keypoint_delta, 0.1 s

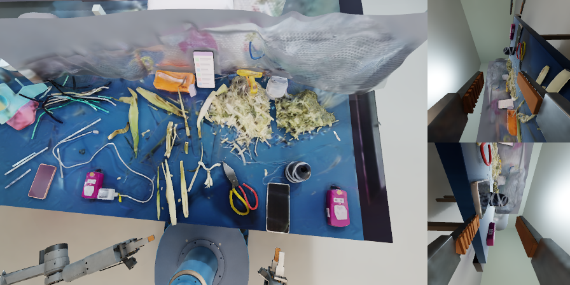R 146 753 -160, 22 0 98, 0 -100 0, 45. L -258 665 -110, 93 0 37, 0 100 0, 40. Camera 800, -8 96 28, 100 9 0

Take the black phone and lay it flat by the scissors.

R499494489500505500501496500 L501498499500505500500496500
